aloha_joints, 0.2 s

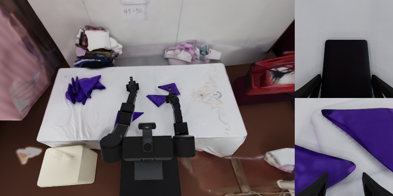R joints -19 9 5 -84 -12 9 62, 530 -203 49, 63 14 -76, 23 -97 1, 51. L joints 46 5 -10 33 7 18 -38, 682 145 16, 66 10 -74, 13 -99 -1, 73. Camera -160 -12 1343, 47 1 -88, -2 -100 -2
[0.811, 0.091, -0.178, 0.576, 0.116, 0.310, -0.655, 0.73, -0.328, 0.151, 0.081, -1.474, -0.204, 0.160, 1.084, 0.51]

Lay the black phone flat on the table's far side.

[0.810, 0.090, -0.179, 0.580, 0.116, 0.309, -0.655, 1.00, -0.360, 0.164, 0.091, -1.392, -0.218, 0.196, 1.043, 0.52]
